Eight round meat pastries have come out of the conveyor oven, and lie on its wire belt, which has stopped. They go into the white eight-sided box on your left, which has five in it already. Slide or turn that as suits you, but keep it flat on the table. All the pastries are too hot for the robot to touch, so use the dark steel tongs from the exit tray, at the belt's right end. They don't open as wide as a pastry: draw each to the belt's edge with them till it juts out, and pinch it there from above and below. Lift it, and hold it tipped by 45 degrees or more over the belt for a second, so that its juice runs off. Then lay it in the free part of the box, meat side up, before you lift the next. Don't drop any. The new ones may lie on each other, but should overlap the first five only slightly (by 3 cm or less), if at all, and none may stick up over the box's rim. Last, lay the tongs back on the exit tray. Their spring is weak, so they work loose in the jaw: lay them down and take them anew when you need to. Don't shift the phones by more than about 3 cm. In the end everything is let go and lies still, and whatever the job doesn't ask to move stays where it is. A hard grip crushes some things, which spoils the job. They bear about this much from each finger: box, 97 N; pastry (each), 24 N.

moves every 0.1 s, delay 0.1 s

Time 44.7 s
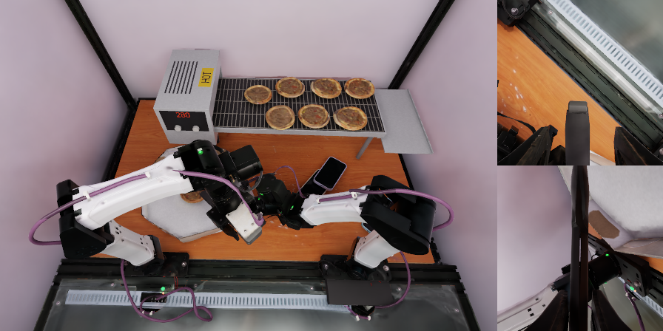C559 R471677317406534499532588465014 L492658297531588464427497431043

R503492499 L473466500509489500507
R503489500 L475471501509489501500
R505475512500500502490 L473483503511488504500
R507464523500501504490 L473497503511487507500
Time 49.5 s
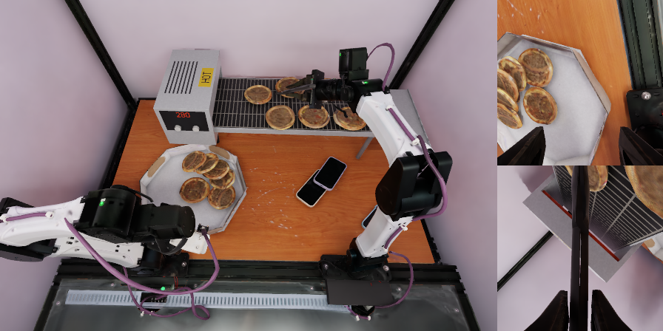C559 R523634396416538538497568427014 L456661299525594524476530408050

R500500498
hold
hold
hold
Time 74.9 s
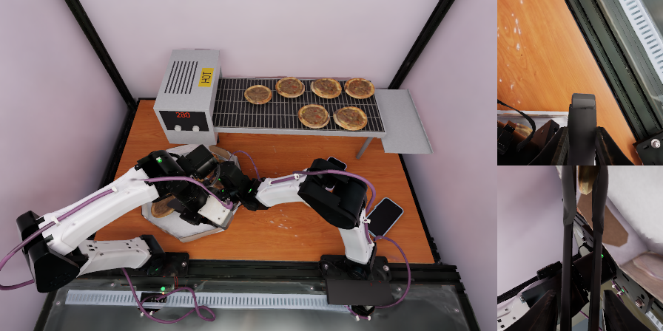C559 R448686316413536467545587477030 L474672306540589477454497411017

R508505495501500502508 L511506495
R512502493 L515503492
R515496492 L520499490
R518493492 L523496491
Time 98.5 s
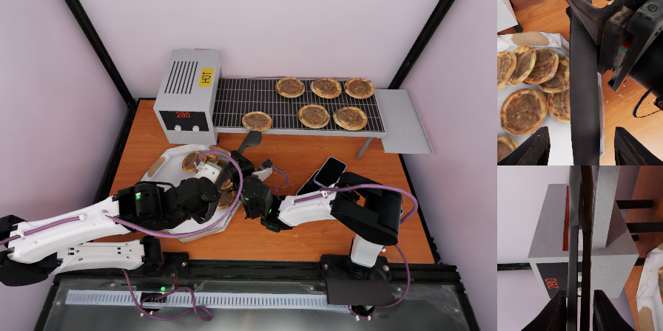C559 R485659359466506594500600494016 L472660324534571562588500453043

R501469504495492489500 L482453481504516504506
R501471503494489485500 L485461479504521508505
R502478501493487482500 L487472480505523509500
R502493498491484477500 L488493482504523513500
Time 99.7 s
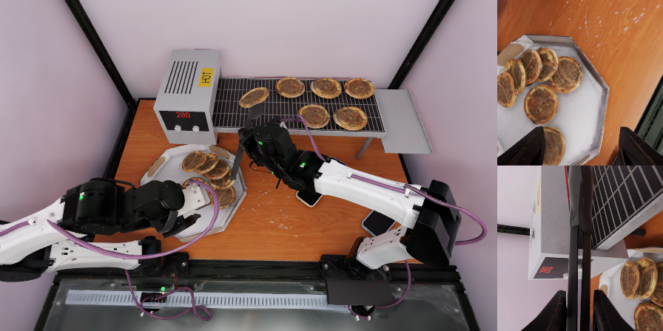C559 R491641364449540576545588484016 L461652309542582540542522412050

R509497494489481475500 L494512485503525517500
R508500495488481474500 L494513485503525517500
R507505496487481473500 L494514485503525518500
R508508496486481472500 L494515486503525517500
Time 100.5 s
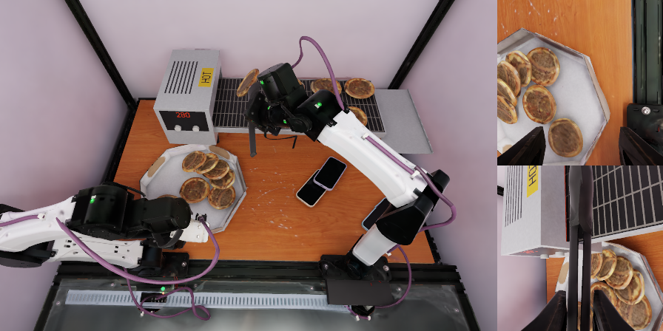C559 R495630368451567556577563492016 L457659301531591526492530405050

R503508495492492489500 L498506496502509507500
R501503499494494491500 L499505497502507506500
R502503500495495493500 L499505498502506506500
R501503499495496494500 L499504499502505504500
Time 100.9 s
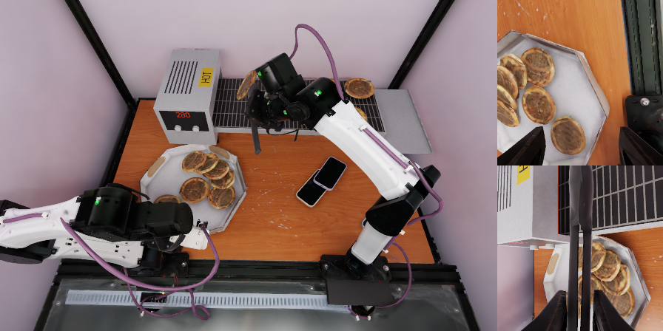C559 R496630367453573550582557494016 L457660299528593524483530406050

R500503500496497495500 L499504500502505504500
R499504500497497496500 L500503500502504503500
R499506499497498497500 L500502500502503502500
R500508498497498497500 L500501501502502502500
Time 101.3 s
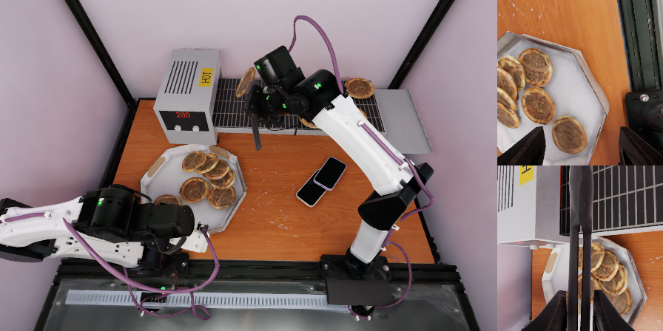C559 R495628368454574549583555496016 L456661299526593524479530407050

R500508498496498498500
R500507499497498498500 L500501502
R500507499497499498500 L501501502
R499506499497499498500
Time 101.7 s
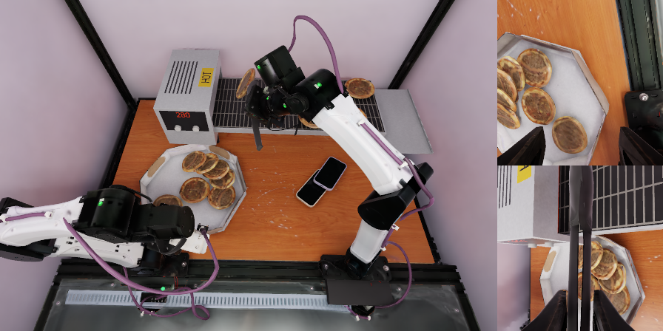C559 R496629368454575548584554496016 L456661299526594523478529407050

R499504498
R499502498
hold
hold
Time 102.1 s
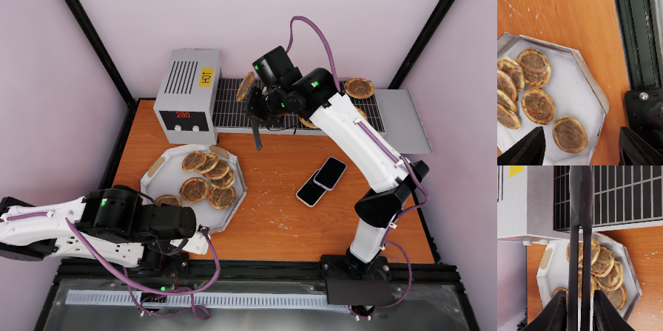C559 R496630368455577546585553495016 L456661299525594523476529407050

hold
hold
R494490495504497505500 L501498501499502500500
R488481491506493509500 L502497500497505501500
R481472481509488513500 L503494502495505500500
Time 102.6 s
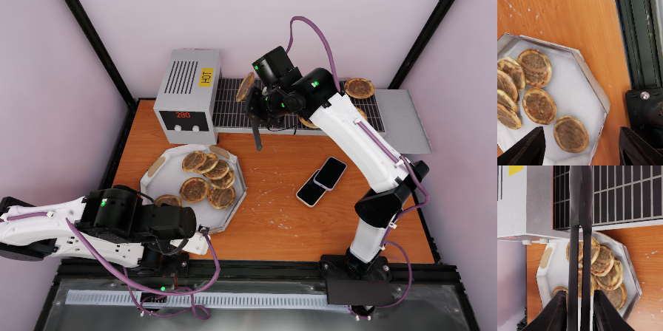C559 R495630368454577545585553495016 L456661299525594524475530408050

R478463473511485517500 L505491503493505500500
R472462465511482519500 L508487503492506498500
R466464461510480521500 L511483502492507496500
R462474461507478520500 L511482502493508494500
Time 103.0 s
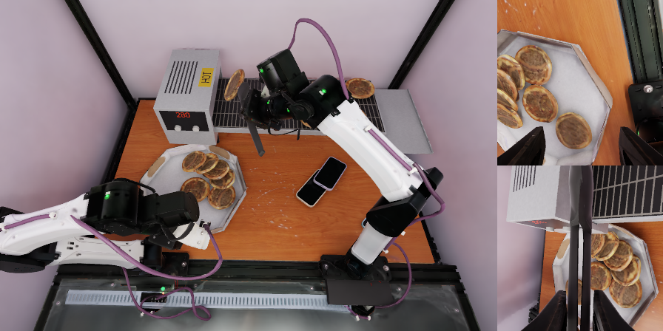C559 R491624361441568544578562508016 L456661302521596521473526407050

R460485462504478518500 L511482502493508493500
R459495464501478516500 L510482502494507493500
R458499464499478515500 L511482503494507492500
R460503464497479515500 L511482503495507492500
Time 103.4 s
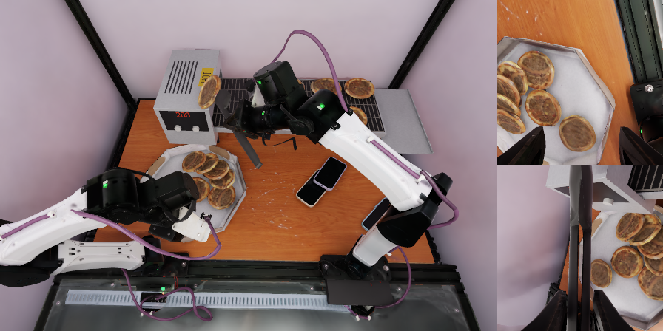C559 R481624351426560531567571522016 L457658304523596516469523408050

R462504465496479515500 L511483504495507492500
R463512468493481514500 L511481504496507491500
R465517471490483513500 L511480505496507490500
R466521474488484512500 L511480506497507489500
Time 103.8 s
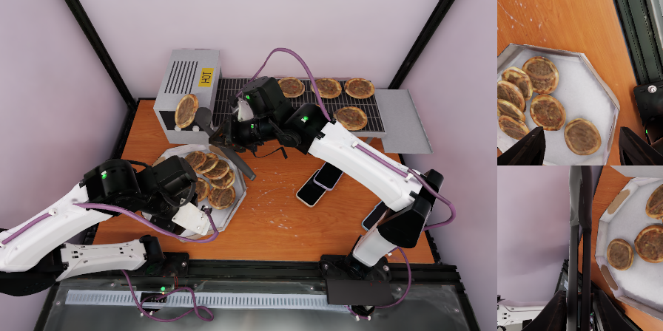C559 R472629342418555514557578528016 L459655307526596512467521408050

R466529479485487510500 L510480507498508489500
R467536483483489508500 L510479507498508489500
R469539485482490506500 L511478508499508488500
R472540487481493506500 L511477509500508488500
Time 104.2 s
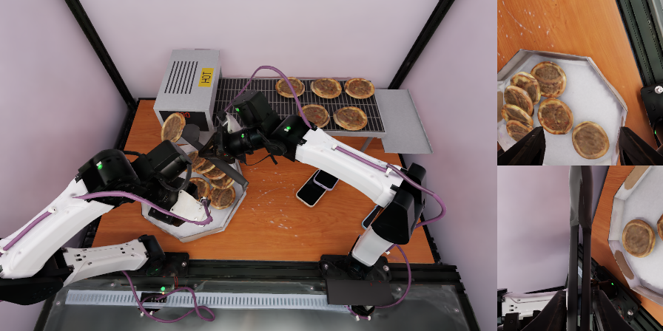C559 R465636338414551501550583524016 L459653310530595510465521409050

R473539490480495506500 L510478509500508487500
R474538491480497505500 L510477510501508487500
R474538493479499505500 L509476511502508487500
R474539493479500504500 L509474511503508486500
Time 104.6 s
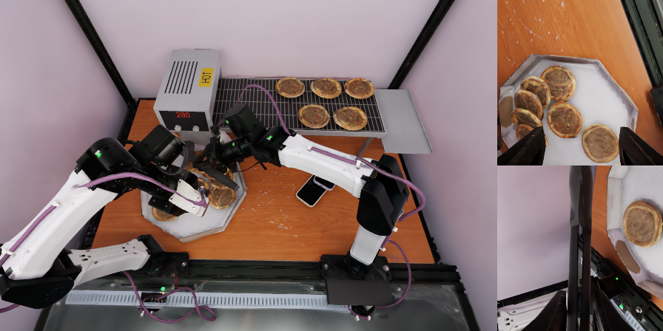C559 R458651338414549489549587508016 L460650315535593508462523410050

R475540493479501504500 L509474512504508486500
R476540493482501503500 L510483513500509488500
R477541493484501503500 L511491514497511489500
R481534493488500503500 L512496512495512491500
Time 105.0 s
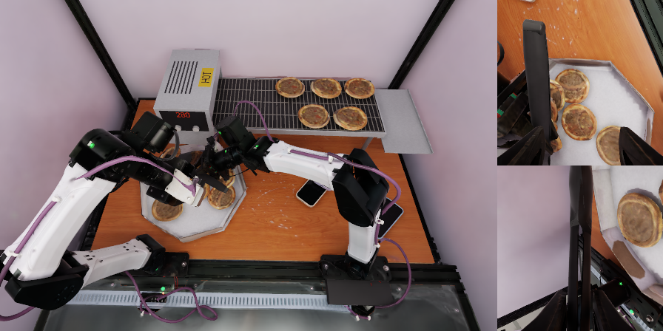C559 R452665340413547485549587490016 L460647320542590509460527412050

R483530493491499504500 L514507510491513493500
R486526494494498504500 L517516508487515495500
R490516492496497504500 L514510504489511494500
R491514491497497503500 L513514503491508494495
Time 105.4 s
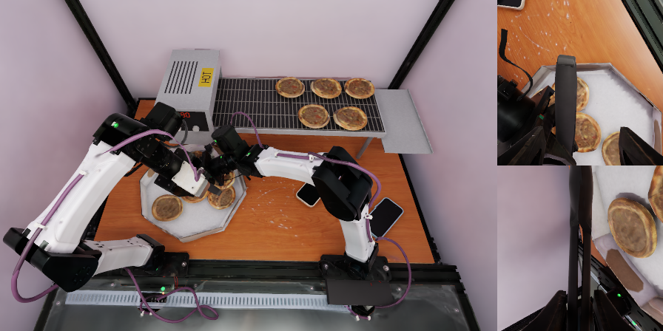C559 R447674341413546484548586483016 L463653326541591495451518415050

R491512490497496502500 L511515501492505494495
R491512491497496502500 L511517501493504494495
R491513491497496502500 L511516505494503494500
R491508491497497502500 L511511505496501494500
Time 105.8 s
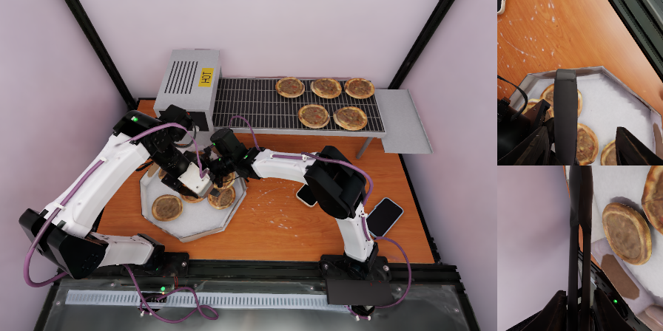C559 R446679342413547484549585482016 L464659326539591486445510417045

R490500492498497504500 L510507503497500493500
R489494492499497505500 L509505501497499493500
R488493493499497505500 L508505499497499493500
R488494493499496504500 L507504499497499494500
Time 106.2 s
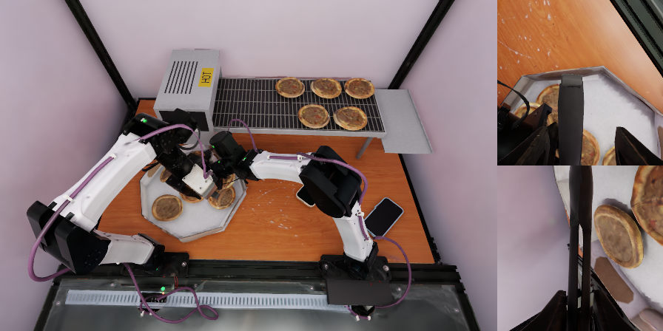C559 R446682342414547483550584481016 L465663327538591484444508417044

R488494493499496504500 L507503499498499494500
R489494493499497504500 L507502499498499493500
R492495492499497504500 L507500498498499494500
R492495491499497504500 L507498497497499494500
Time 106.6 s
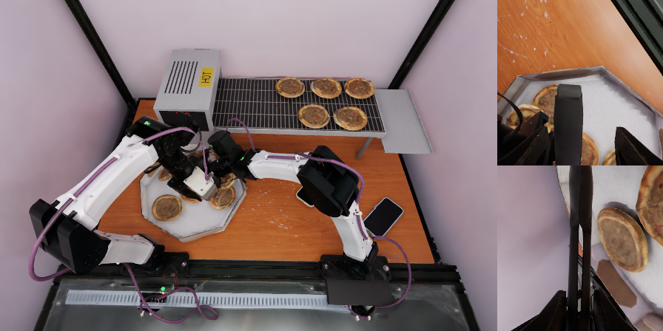C559 R444682343413547483549585481016 L465667327538591483444507417044

R492495491499497504500 L507495497498499493500
R493495492499497503500 L507495497498499493500
R493495492499497503500 L507495497498499494500
R494495492499497503500 L507494497498499493500
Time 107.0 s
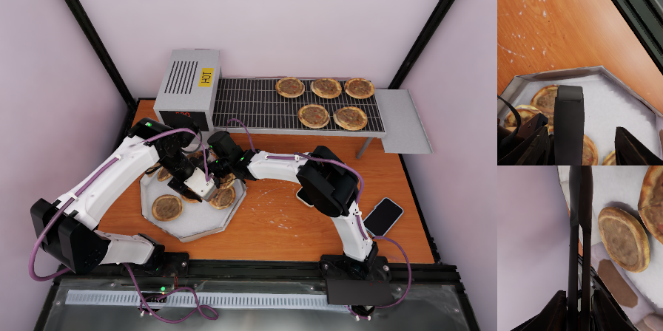C559 R444682342413546483549585481016 L465668327537591482444507417044

R495495495499497503500 L507493497498499493500
R497495498500498502500 L507493497498499493500
R499497500 L506493497498499494500
L504495498499499496500
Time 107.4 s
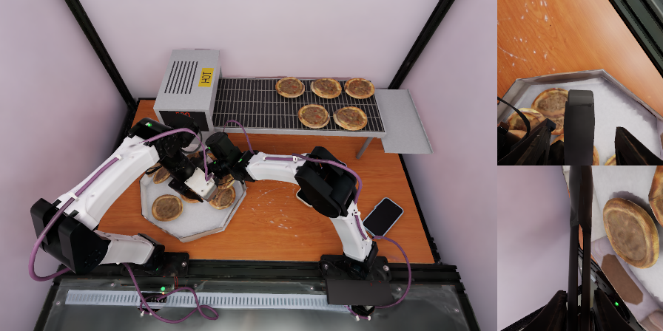C559 R442681340412544480547586482016 L466667326540590481444507417044

L502496499
L501498500
hold
hold
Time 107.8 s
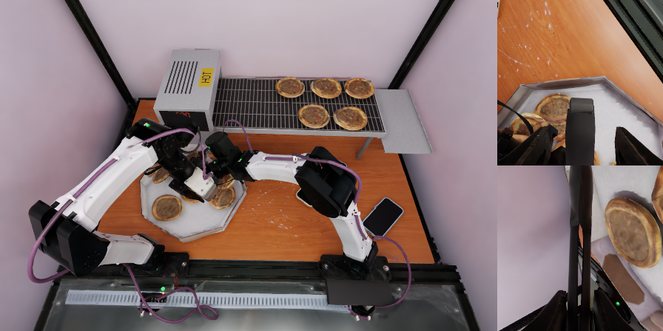C559 R442680340412544480547586482016 L467666326543588481445509417044

hold
L499500501500500500495
L499500501500500500495
L499500501500500500490
L500500500500500500490
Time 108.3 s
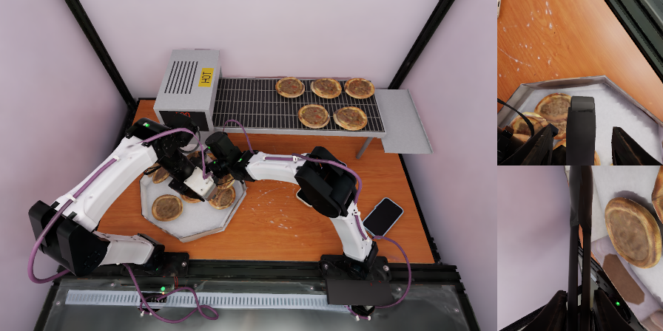C559 R442680340412544480547586482016 L467666326543588481446509417038

L500500500500501500490
L500500500500501500490
L500500500500501500490
L500500500500500500490
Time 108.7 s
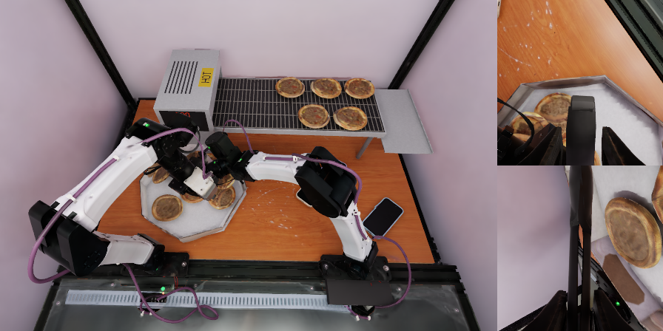C559 R442680340412544480547586482016 L467666326543588481446509417024

L500500500500500500490
L500500500500500500491
L500500499500500501492
L500500499500500501495
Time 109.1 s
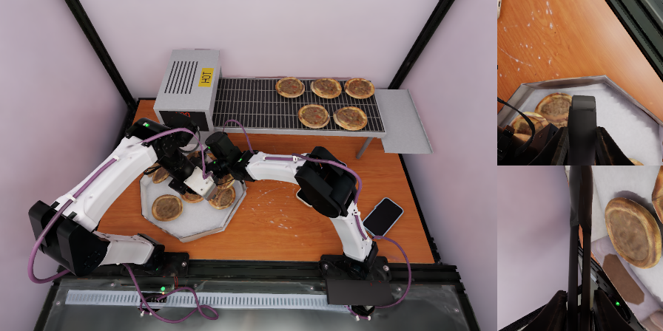C559 R442680340412544480547586482016 L467666326543588481446509417017

L500500500500500500495
R500503500 L500504501500500500505
R499506501500500501500 L500507502
R499511501500500501509 L500512502
R498517501 L500517502
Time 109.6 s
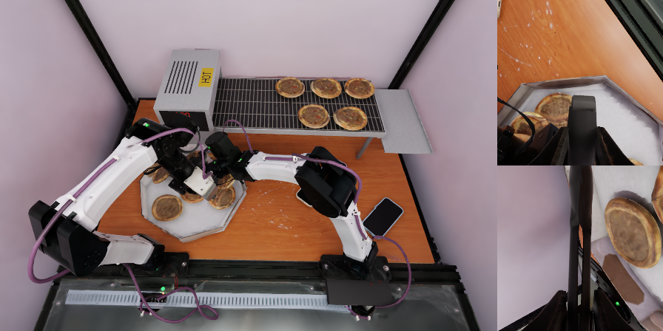C559 R442681340412544480547586482016 L467666326543588481446509417017

R499519499500500501514 L501519501
R500518498501500502511 L502517499
R503516498501501502520 L504514497
R504514497501501502512 L505512496500499500500
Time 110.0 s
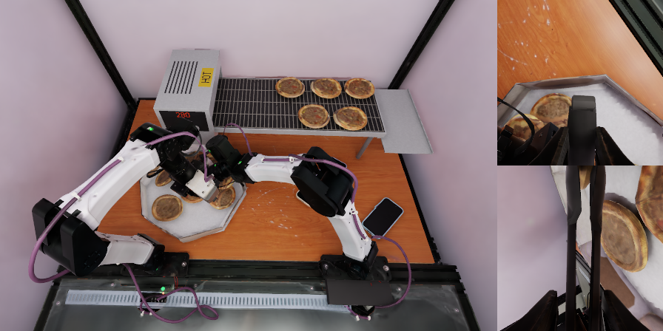C559 R442685340413545479549585482029 L467671326543588481446508416017

R508510494501501502509 L509507492
R511504491 L514502488
R514497488501501503500 L518497483
R516489486501501503500 L520493482
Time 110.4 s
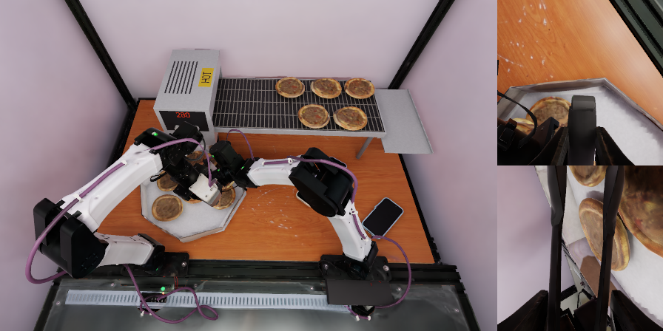C559 R445690338413545479549585482040 L469673324542589481445508417017

R514489488 L515493487
R513487488500501501495 L514490487
R513485488499501500495 L514488487499498500500
R512482490500501500490 L513486488
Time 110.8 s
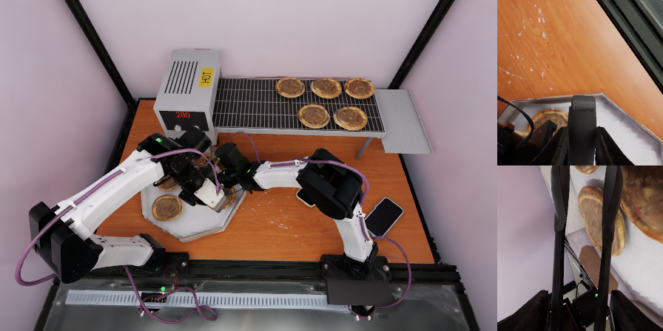C559 R449688335413545479548586482038 L473672320542589481445509417017

R509479494500501501490 L512484492500499499500
R505483498501502502492 L507487497
R505491498 L504491499
R504495498 L503494499
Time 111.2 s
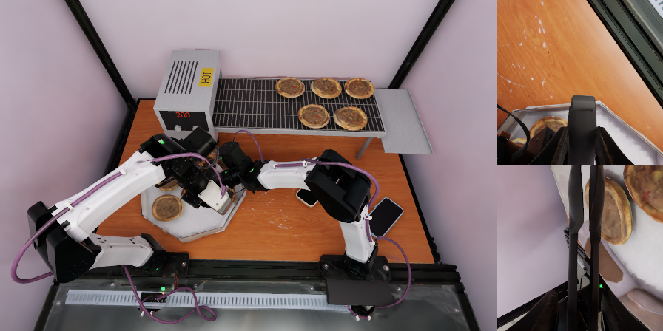C559 R450684333413544479548586483027 L475669318542589481445508417017

R504495498 L503494499
R503493499 L503494499
R503493499 L503494499
R502493499 L502495499
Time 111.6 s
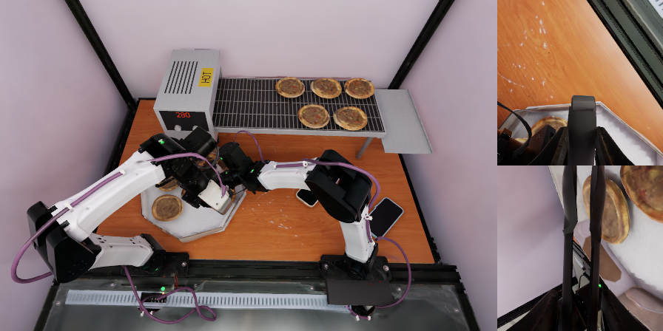C559 R451684333413545479548586482027 L476669318542589481445508417017

R501495500 L501497499
R500497500
hold
R499498500
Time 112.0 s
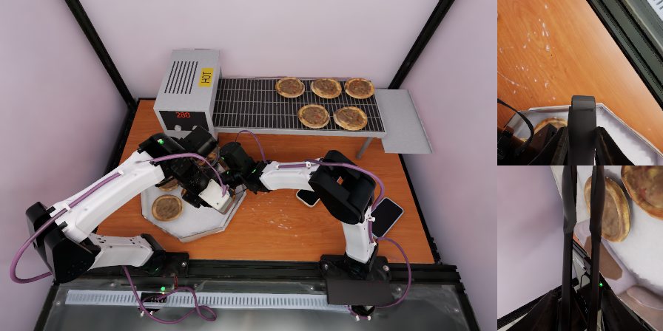C559 R452683333413545480548586482027 L476667318543588481445509417017

R498498500
R498498500
R499498500
hold
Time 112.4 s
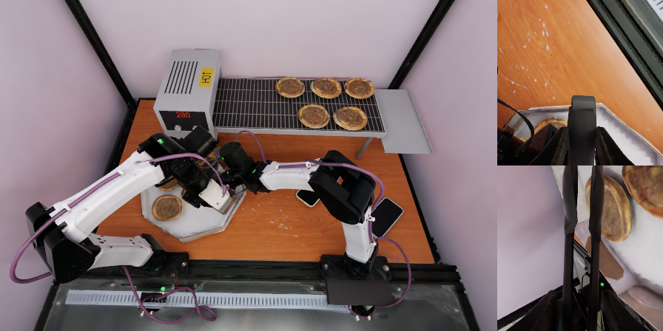C559 R452683333412544481547586482027 L476667318543588481446509417017

hold
hold
R500500500500499500495
R500500500500500500495
R500500500500500500490
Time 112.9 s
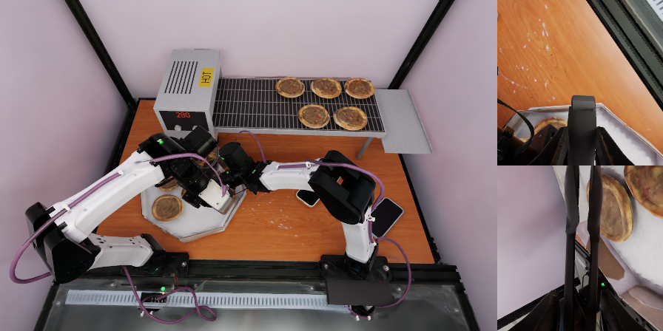C559 R451682333412544481547586482024 L476667318543588481446509417017

R500500500500500500490
R500500500500500500490
R501502500499500499492
R501503500499500499494
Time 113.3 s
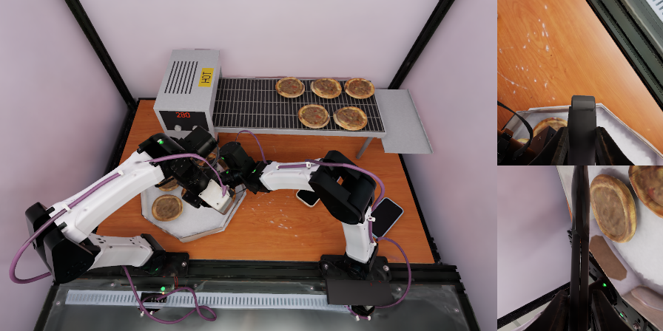C559 R451682333412543481546587482014 L476667318543588481445509417017

R501503500499500499495
R501503500499500499495
R501503500499500499505
R501503500
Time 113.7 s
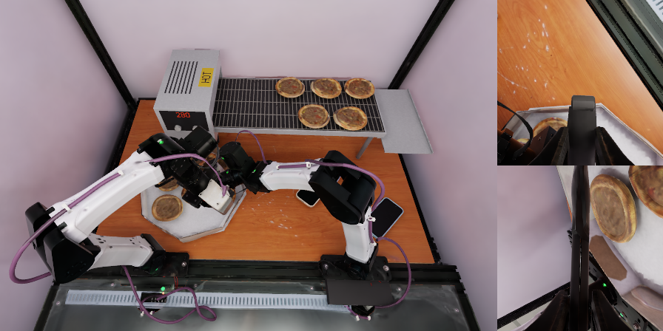C559 R451682333412543481546587482014 L476667318543588481445509417017

R501503500
R501503500
R501503499
R501503499
R501503499
R501503499
R501503499
R501503499
R501503499
R501503499
R501503499
R501503499499499499490 L499501500500500500490
R501503499
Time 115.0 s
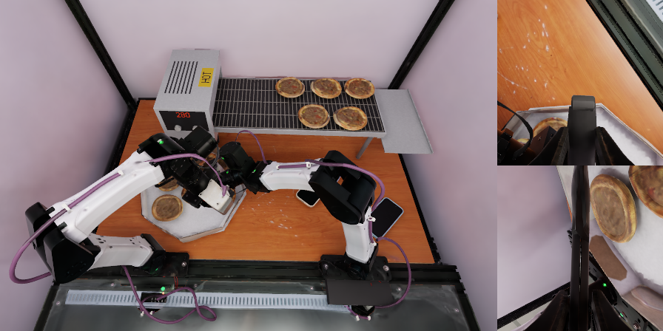C559 R451682333412543481546587482014 L476667318543588481445509417017

R501502499
R500502498
R500502498
R500502498 L496497499499500501514
R500502499 L493493498499501501507
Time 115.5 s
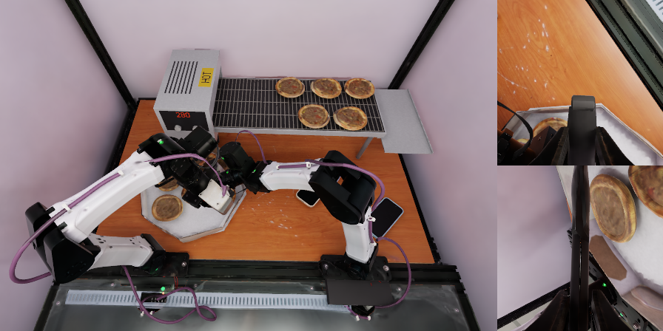C559 R451682333412543481546587482014 L476667318543588481445509417017

R500500499 L487479497501498501526
R499496501 L483465499504495500517
R498495502 L484462499505494500513
R499490503502500501490 L483458497509493499507
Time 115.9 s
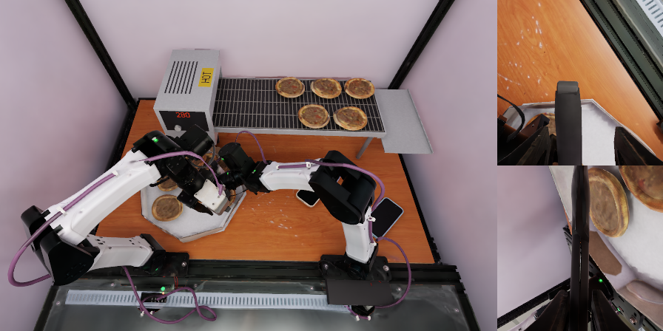C559 R452683331413545478549585481014 L473665316541589480446506416043

R501485504501500502490 L482459494509491500507
R501482505 L484464495508490500500
R509470512501500504490 L487473493507490502500
R517459519500501505490 L490486491505490505500
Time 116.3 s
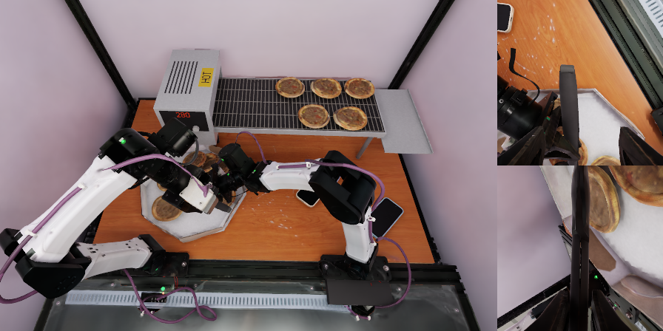C559 R453685330415547476552583478014 L468652314544589492452516414050

R519455522501502506490 L494494492503492506500
R521449524501502507490 L496498494502492506500
R522449522502501507490 L496500496503491505500
R524451520501500507490 L497502495503492505500
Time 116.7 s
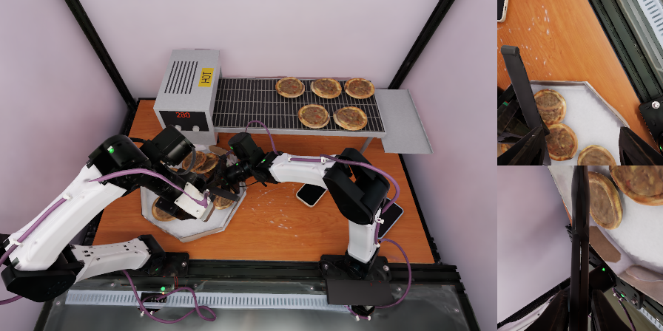C559 R460677336414545477550582473014 L465651310539592495455514412050

R527451522501501507490 L496504494503492505500
R528450521501501507490 L495507494502491506500
R527451520501501507490 L495509495502491506500
R528451519502501507490 L495508496503491506500
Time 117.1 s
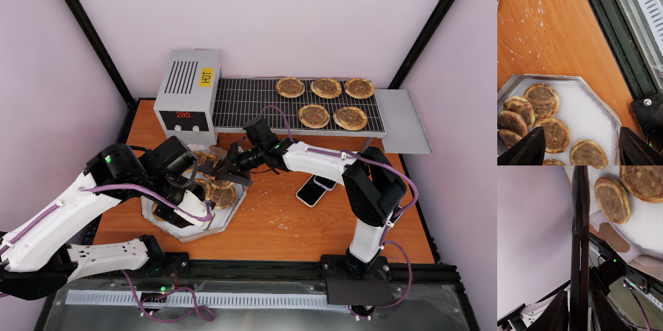C559 R468668341412542477547583469014 L464652306535594498457514411050

R529452518502502507490 L495507497504491505500
R529454517502502507490 L496506498505491504500
R530455518503503507490 L496507499505490504500
R531455519503504506490 L496507500505490503500
